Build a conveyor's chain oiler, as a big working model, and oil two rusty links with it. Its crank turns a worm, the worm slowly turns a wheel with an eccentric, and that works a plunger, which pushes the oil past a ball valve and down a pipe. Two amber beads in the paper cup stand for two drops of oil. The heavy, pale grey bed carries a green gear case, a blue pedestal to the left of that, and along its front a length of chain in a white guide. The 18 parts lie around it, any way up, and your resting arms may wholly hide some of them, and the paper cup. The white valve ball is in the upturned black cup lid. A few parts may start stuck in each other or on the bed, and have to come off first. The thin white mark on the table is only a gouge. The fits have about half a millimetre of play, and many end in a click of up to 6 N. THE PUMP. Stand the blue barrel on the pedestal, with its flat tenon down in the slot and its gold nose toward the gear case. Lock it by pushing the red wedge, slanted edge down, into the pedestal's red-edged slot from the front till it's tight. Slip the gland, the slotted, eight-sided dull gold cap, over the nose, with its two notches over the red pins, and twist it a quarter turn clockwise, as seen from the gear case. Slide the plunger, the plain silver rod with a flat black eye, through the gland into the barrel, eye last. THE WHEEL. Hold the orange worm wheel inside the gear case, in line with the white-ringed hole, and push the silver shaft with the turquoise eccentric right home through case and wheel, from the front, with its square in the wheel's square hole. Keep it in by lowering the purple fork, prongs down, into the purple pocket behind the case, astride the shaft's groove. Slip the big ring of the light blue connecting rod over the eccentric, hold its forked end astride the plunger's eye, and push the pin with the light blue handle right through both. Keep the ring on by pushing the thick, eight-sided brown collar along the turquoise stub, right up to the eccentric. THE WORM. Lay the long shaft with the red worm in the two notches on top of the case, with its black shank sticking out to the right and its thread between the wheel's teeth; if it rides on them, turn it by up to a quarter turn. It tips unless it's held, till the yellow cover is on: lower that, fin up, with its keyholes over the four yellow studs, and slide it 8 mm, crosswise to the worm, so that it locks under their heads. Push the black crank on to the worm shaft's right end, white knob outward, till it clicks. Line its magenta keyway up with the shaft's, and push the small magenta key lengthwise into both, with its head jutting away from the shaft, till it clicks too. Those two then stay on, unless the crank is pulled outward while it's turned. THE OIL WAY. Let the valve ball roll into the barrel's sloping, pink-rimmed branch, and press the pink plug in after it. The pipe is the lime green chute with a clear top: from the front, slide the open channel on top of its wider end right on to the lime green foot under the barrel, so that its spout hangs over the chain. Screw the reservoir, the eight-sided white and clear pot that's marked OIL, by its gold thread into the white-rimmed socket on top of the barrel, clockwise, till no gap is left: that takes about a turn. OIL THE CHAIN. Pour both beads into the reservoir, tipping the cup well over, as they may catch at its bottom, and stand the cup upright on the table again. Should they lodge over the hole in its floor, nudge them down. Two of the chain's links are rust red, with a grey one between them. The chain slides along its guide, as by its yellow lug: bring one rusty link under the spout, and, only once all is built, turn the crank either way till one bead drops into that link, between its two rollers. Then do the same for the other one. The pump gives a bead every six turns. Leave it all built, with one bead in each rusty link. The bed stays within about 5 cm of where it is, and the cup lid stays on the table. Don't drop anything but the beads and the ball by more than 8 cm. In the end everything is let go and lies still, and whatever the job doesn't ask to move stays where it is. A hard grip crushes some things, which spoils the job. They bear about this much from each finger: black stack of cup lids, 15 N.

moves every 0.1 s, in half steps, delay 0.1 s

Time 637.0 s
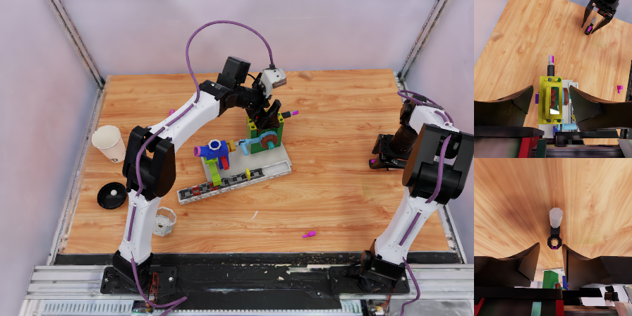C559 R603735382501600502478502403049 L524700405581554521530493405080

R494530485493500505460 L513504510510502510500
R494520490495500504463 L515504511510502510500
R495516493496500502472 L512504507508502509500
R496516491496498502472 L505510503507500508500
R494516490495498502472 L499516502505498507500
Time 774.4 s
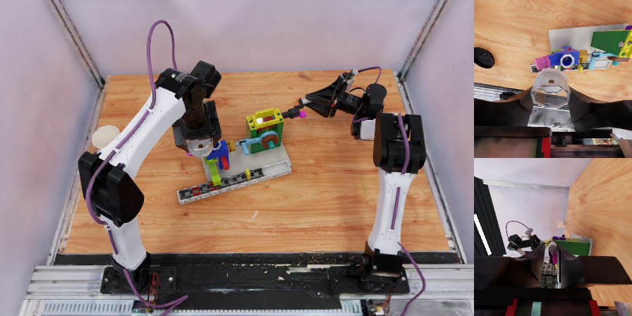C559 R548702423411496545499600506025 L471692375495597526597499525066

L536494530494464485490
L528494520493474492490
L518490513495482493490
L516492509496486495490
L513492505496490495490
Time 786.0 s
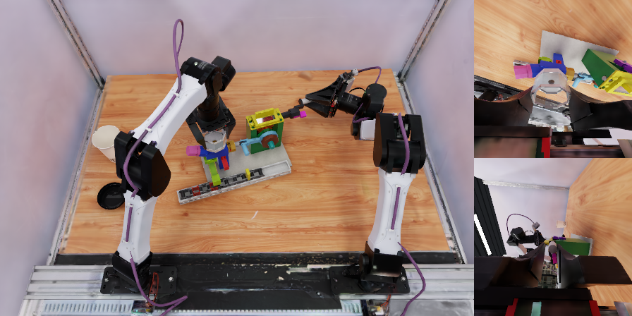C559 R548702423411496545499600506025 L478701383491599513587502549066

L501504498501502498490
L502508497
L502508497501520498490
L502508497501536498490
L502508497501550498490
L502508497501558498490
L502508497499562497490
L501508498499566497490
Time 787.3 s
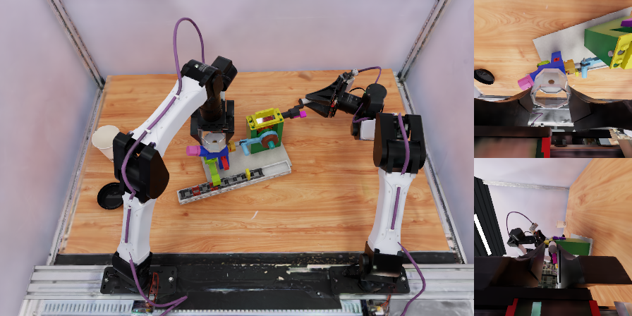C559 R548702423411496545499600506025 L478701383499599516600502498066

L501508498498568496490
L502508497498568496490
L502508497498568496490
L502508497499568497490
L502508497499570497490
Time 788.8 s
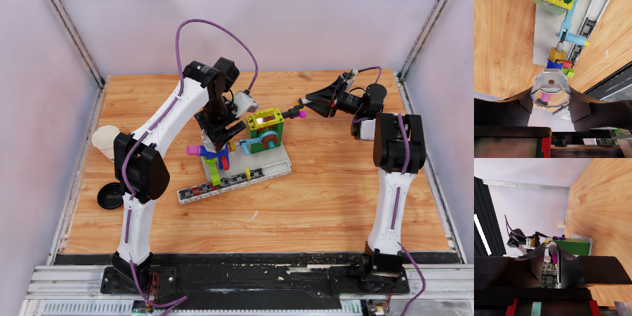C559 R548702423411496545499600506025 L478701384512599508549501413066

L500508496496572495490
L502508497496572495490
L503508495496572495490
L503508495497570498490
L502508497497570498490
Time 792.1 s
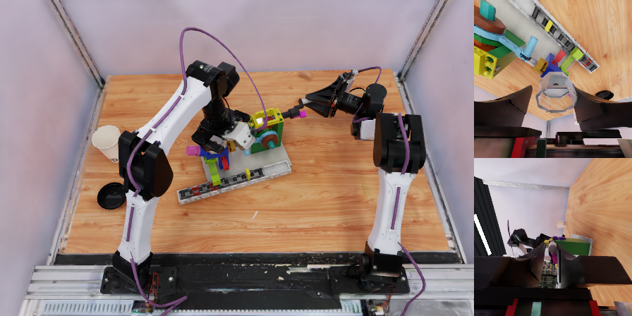C559 R548702423411496545499600506025 L481703384517598489441501419085

L481490494501500510500
L481490494501500510500
L481490496502484508500
L484490496501468507500
L487490495500452504500
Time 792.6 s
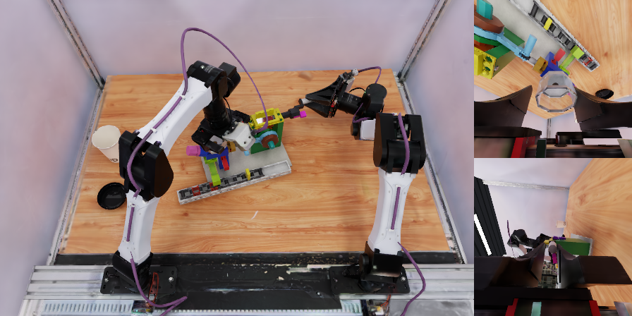C559 R548702423411496545499600506025 L480703384515598490442501419085

L491490495499442502500
L493490496502438501500
L495490497503436499500
L497490498503434499500
L496490495503434499500
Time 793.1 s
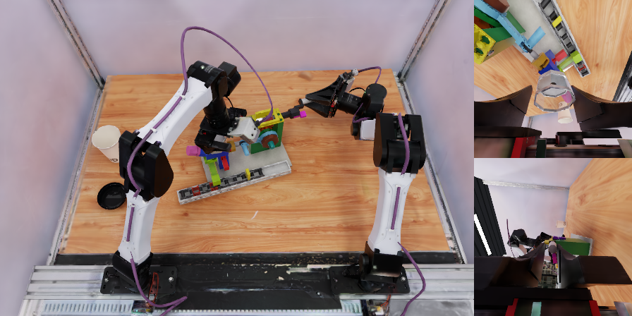C559 R548702423411496545499600506025 L479704384515599493467498406085

L496488495503434499500
L494488494503434499500
L495486497504434498500
L495484497504432498500
L495484497505432498500
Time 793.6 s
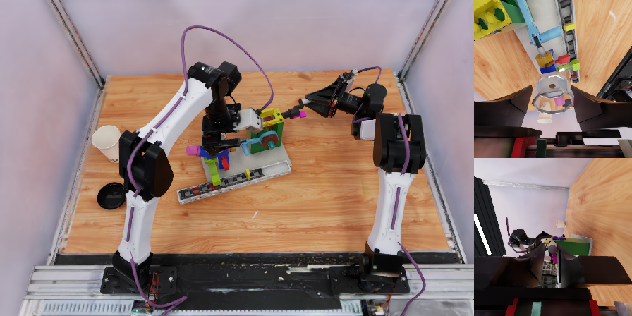C559 R548702423411496545499600506025 L479704384515599498501498400085

L494484499505432498500
L492484498505432498500
L494484499506432497500
L493484501506432497500
L495484502506432497500
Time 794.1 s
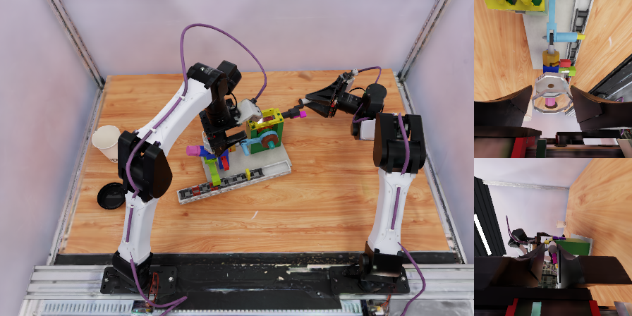C559 R548702423411496545499600506025 L479704383513599503535498406085

L494484503506432497500
L494484503506432497500
L491484504506432497500
L491484504506432497500
L491484504506432497500
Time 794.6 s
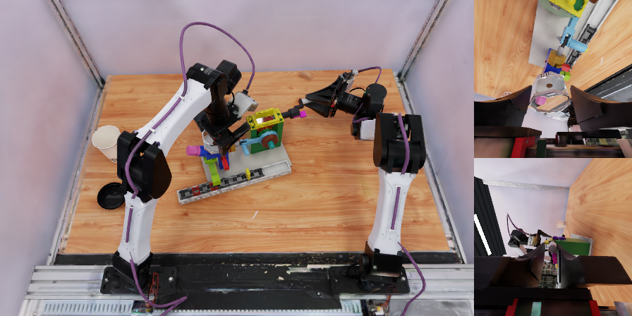C559 R548702423411496545499600506025 L479704383511599508564499423085

L493484505506432497500
L493484505508430498500
L493484505508430498500
L492484507508430498500
L490484506508430498500
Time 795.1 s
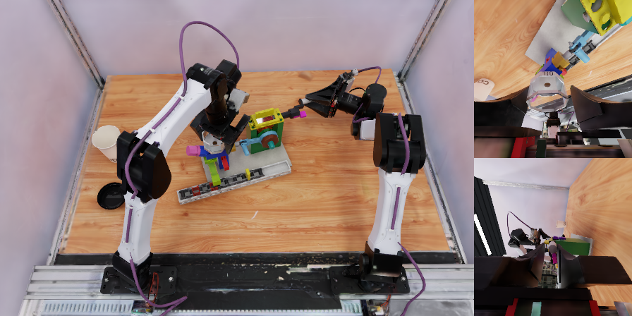C559 R548702423411496545499600506025 L480704382507599511586499449085

L490484506508432498500
L493484505506432497500
L491484504506432497500
L491484504506430497500
L492484502506430497500
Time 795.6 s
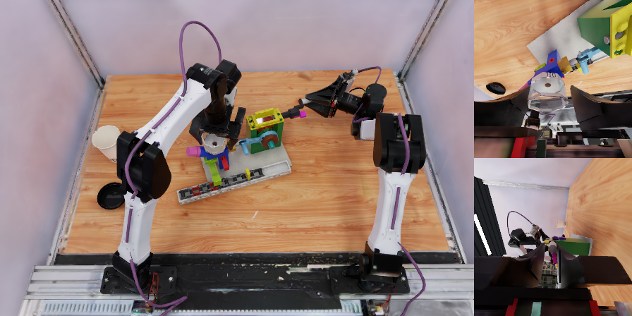C559 R548702423411496545499600506025 L480704383501599514598502481085

L491484500505430496500
L492484498504446498500
L490484497502462497500
L490484497502476497500
L491482500502482497500
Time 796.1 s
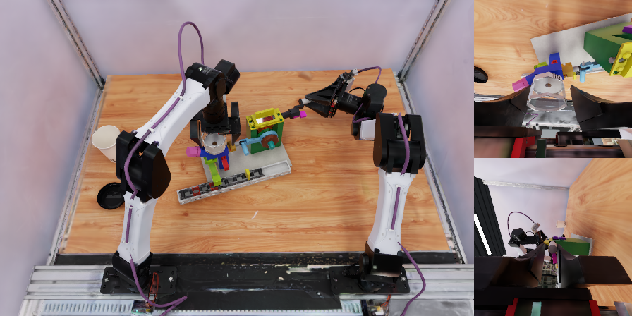C559 R548702423411496545499600506025 L480704383497599515600502509085

L491484500504486498500
L492482498504488498500
L494482499504492498500
L494486499504496498500
L494492499
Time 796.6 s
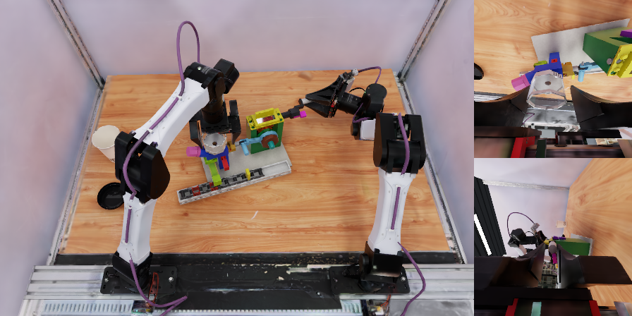C559 R548702423411496545499600506025 L480702383498599516599500514085

L495500502
L496508500
L497512501
L498510499
L501508503
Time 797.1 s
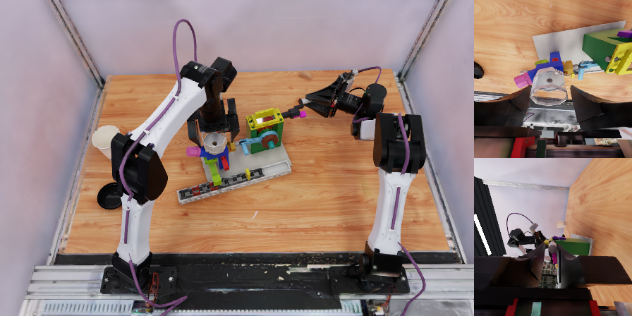C559 R548702423411496545499600506025 L479701383498599517599500515085

L501506503
L501506503
L501506503
L501506503
L501504503
L501504503
L501504503
L503504502503496499500
L504504500506490501500
L504502498509486500500
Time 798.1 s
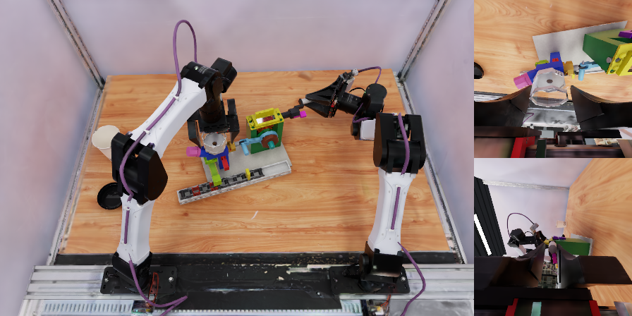C559 R548702423411496545499600506025 L479702383498599517599500515085

L503494499513482501500
L501482503519478499500
L502472505523476499500
L502474504523476499500
L505476503522478501500
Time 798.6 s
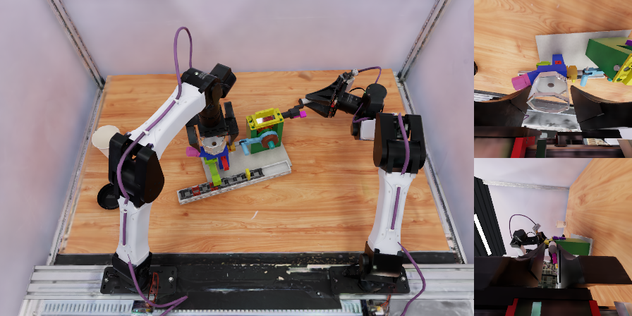C559 R548702423411496545499600506025 L478705382495598519597500525085

L505478503522478501500
L507478504522478501500
L504478505519482499500
L504476505516486500500
L504476505514492499500
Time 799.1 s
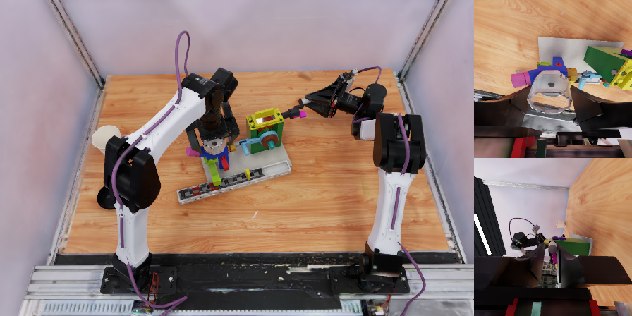C559 R548702423411496545499600506025 L478705382491596525594499534085

L502476504512494500500
L503478502510496499500
L504476500510496499500
L504478500507498499500
L503484499507498499500
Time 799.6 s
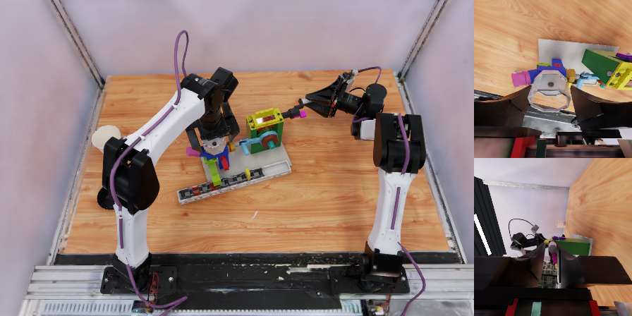C559 R548702423411496545499600506025 L478703383491596528593498537085

L500494500
hold
hold
L500506500
L500506500
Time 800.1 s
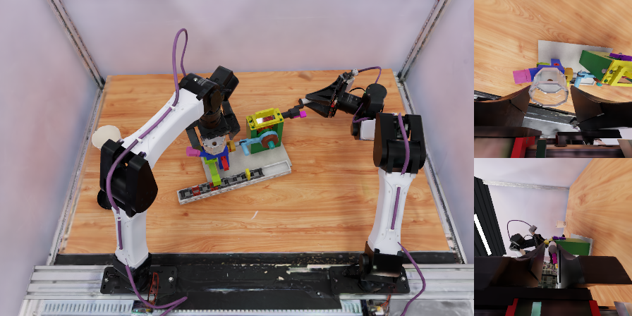C559 R548702423411496545499600506025 L478701383491595531592496538085

L500504500
L500504500
L500504500
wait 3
L496504500497500501485
L491506500497500501485
L493506501497500501460
L494506499497502501460
L497502501498502499460
